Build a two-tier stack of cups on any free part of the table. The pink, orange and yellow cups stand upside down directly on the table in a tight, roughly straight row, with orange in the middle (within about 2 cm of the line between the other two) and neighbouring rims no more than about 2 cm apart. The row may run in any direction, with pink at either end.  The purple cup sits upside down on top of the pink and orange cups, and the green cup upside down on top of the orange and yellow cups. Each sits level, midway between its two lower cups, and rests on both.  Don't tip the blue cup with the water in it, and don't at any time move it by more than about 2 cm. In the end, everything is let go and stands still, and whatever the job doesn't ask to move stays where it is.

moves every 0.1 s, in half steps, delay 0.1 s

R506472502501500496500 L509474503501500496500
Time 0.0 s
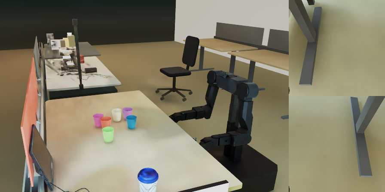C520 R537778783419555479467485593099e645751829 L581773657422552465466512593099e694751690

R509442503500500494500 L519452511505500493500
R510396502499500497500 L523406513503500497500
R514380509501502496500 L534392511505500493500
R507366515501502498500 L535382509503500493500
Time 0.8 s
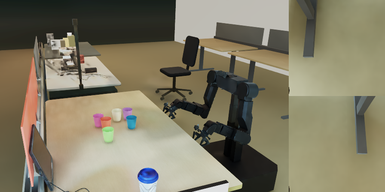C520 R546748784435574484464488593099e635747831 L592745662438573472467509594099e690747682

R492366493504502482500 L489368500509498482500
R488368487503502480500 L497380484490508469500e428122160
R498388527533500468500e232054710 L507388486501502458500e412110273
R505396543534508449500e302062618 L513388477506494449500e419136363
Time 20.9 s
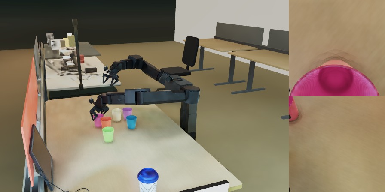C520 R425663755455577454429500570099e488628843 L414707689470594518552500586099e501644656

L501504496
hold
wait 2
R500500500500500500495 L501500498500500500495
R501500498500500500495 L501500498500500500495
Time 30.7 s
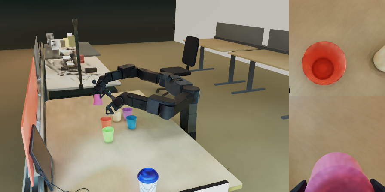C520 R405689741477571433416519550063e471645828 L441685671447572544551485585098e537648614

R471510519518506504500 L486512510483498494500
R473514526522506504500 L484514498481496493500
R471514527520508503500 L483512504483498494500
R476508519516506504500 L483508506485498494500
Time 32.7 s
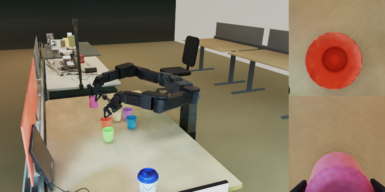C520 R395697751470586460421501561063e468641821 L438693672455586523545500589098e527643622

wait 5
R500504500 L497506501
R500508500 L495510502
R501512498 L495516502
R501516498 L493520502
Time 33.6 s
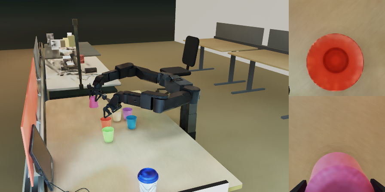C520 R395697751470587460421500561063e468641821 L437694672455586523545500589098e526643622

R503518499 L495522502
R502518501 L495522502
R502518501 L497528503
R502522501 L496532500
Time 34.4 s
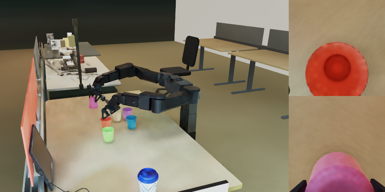C520 R395698751469586460420500561063e467642820 L434697673454586522545501589098e524644624

R504524500 L497528501
R504524500 L497530501
R504526500 L499530504
R506528500 L497532503
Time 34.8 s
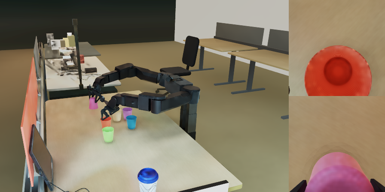C520 R395700751469586460420500561063e467642820 L432699673454586522545501589098e522645625

R506530502 L497532503
R506528500 L497532503
R506530500 L497532503
R506528500 L497532503
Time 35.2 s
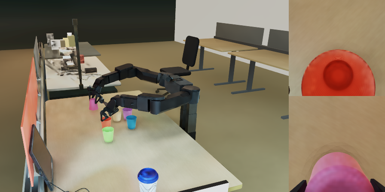C520 R395702751469586460421500561063e467643820 L431701674454586522545501589098e521646626

R506528500 L497532503
R506528500 L497530503
R506528500 L497532503
R506528500 L496532505
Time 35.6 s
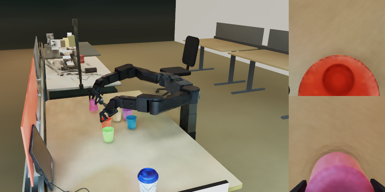C520 R395704751469586460421500561063e467644820 L430704674454586522545501589098e520648627

R506524500 L501528503
R506526500 L504522501
R504530500 L504518500
R506528500 L504518500
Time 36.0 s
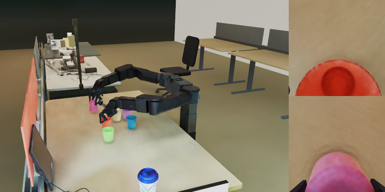C520 R395705751469586460421500561063e466644820 L429705675454586522545501589098e519649628

R506528500 L504518500
R504526500 L504516500
R506530500 L504514500
R506532502 L503506499
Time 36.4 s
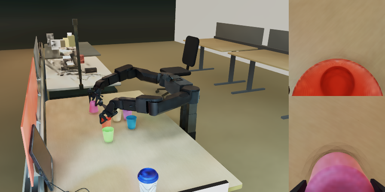C520 R395707751469586460420500561063e466645820 L429707675455586522545500589098e519649628

R506532502
R504532501
R504530501
R506532502
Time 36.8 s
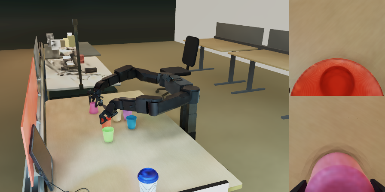C520 R395709751469586460421500561063e466646819 L429707675455586522545500589098e518650628

R507536503
R500500500500500500500 L500500500
hold
hold
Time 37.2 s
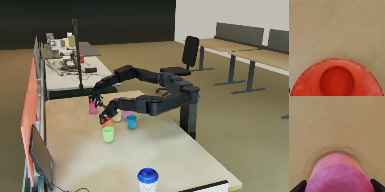C520 R394709750468585459420499561063e466646819 L429707675455586522545500589098e518650628

R500506500
R500506500500500500528 L500500500500500500495
R500504500500500500528 L500500500500500500495
R501502498498500499517 L500500500500500500491
L500500500500500500491
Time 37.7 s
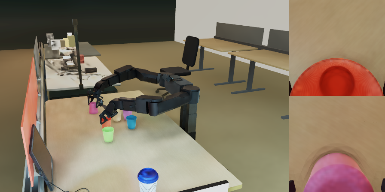C520 R394709751468586460420499561088e466646819 L429707675455586522545500589093e518650628

L500500500500500500491
R502504501 L500500500500500500491
R502504501 L500500500500500500491
R502504501 L500500500500500500491
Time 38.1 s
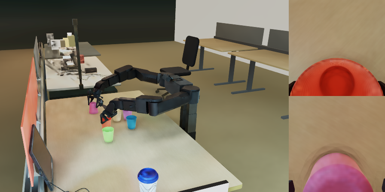C520 R394709751468586460420499561089e466646819 L429707675455586522545500589078e518650628

R502504501 L500500500500500500491
R502504501 L500500500500500500495
L500500500500500500495
R504472506496500499500 L500468500509502505495
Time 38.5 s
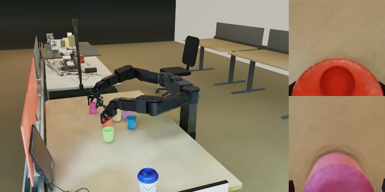C520 R394710751468586460420499561089e466646819 L429707675455586522545500589076e519650627

R507442509492498499500 L499438502517504511505
R512414502484496503500 L499406497528502517500
R516394504477496504500 L501394492533502521500
R528412489470492501500 L509404499534506523500
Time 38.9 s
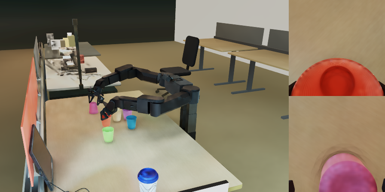C520 R397701749471583453419504558089e467645822 L429698676451580536548490587076e522650624

R538438473466490500500 L514420507532506523500
R547456464464490499500 L521442512533506521500
R550458463464488499500 L525452514533508521500
R553470466465488498500 L527466512532508516500
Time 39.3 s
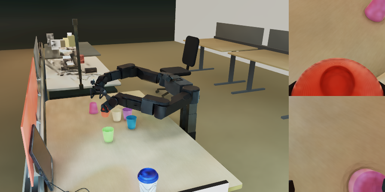C520 R404688742475569432415517550089e471644828 L431682678441559554554480581076e529651618

R551472466465488498500 L526462512534508517500
R552468464465488498500 L525456514533508521500
R549466465465490498500 L526456512534506519500
R551468466465488498500 L526458512534506517500
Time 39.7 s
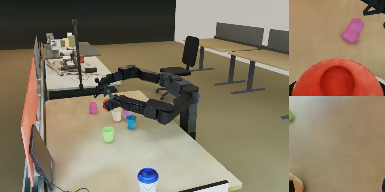C520 R413682733482549415412530536089e472648832 L435675681438536569562469572076e534658614

R551468466465488498500 L526456512534508519500
R549468467467488498500 L526456510534508519500
R551468466465488498500 L524458509532506518500
R550466463465488498500 L524458509532506518500
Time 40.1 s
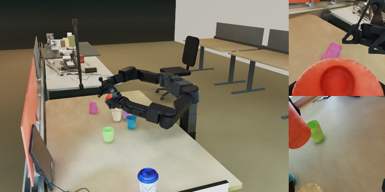C520 R423675725490525404410538520089e471652832 L438666684438509578571463560076e537664612

R554470458465486496500 L526456512534508519500
R552466458465486498500 L526456512534508519500
R557468449465484498500 L523456513534508519500
R561468446467484498500 L523454517534510519500
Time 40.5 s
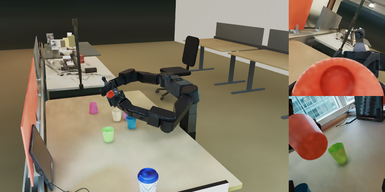C520 R431668718496499400410543503089e470657831 L443658685442482579578461548076e538671612

R560468448467484498500 L523454524534510519500
R554462447464484499500e479542460 L518460526530510516500
R546462447468486501500e477542453 L518470521523508513500
R529474462479490499500 L512480515514504509500
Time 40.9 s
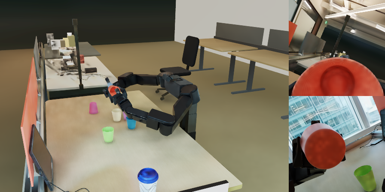C520 R440661708505474404411542484089e466664825 L446650687449458575585461536076e536677613

R516474470485494499500 L508490514505504504500
R505470474485496501500 L506492513
R505474470485494501500 L507490511
R504480472487496500500 L507492511
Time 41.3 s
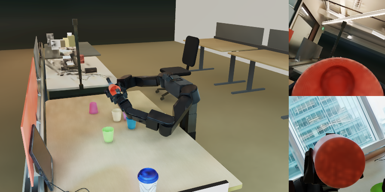C520 R444655702511462408412540474089e464667818 L447649687450455574586462535076e536678614

R499486480492498499500 L507492511
R499486485 L505494510
R499486487496500500500 L504496506
R500484487493500502500 L501498503
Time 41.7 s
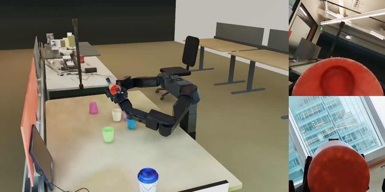C520 R445653699512458410413539470089e462668813 L447648688451454574586463534076e535679614

R501482485493498502500
R503486486
R500488487496500500500
R500488494
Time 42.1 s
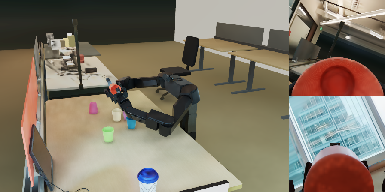C520 R445651696513455412413538468089e461669811 L447648688452454574587463533076e535679614

R500492496
R499496497
R499496497
R501496498
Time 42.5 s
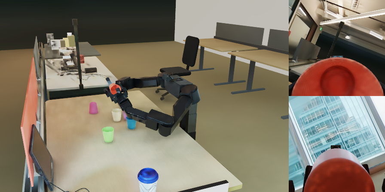C520 R445651696513454412413538468089e461669810 L447648688452454574587463533076e535679614

R501496498
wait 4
R500500500500500500495
R500500500500500500495
R500500500500500500491
R500500500500500500491
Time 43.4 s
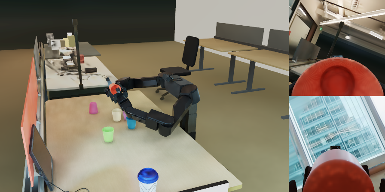C520 R445650696513454412413538468083e461669810 L447648688452454574587463533076e535679614

R500500500500500500491
R500500500500500500491
R500500500500500500491
R500500500500500500491
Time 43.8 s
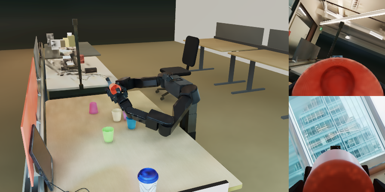C520 R445650696513454412413538468067e461669810 L447648688452454574587463533076e535679614

R500500500500500500491
R500502500500500500491
R500502500500500500495
R500500500500500500495 L500500500500500500524
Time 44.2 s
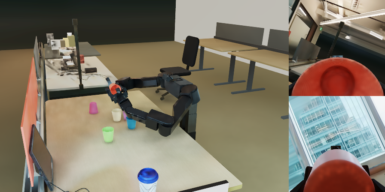C520 R445650696513454412413538468063e461669810 L447648688452454574587463533076e535679614

R500500500500500500495 L501500498500500500524
R492506522511502500506 L510502474491498495515
R482510542519506501500 L520504448483496487500
R472514564525510501500 L525512439472490483500
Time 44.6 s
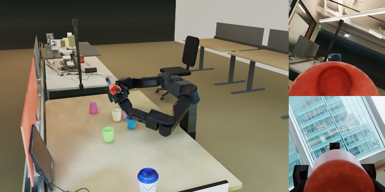C520 R445652696513458410413539469063e461668811 L448649687451457576586460532098e537678614

R466524573533514502500 L524514447466488481500
R474534565535514503500 L523522496467494479500
R483534556533510502500 L516534525467494479500
R482536553535510503500 L516536536467496479500
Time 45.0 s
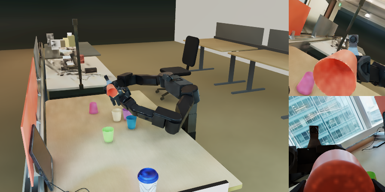C520 R438657707505480402411543487063e466662823 L450653681440482578576455548098e546670608

R479536556535512503500 L518536532467496479500
R478534560533512502500 L516534525465496480500
R478536560534512500500e528484545 L516536525465496480500
R476536557534512500500e526488540 L512534524466494481500
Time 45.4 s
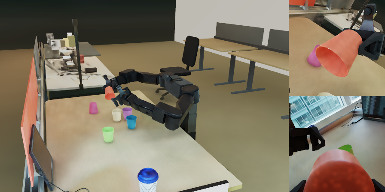C520 R433665716498507400410543505063e470656831 L450662687437511577566455561098e545662608

R479532556532512501500 L513536533467496479500
R478526558531512503500 L513536535467496479500e475468514
R480528559533512504500 L513534545466498481500e464468521
R478540560535512503500 L513534545467500479500
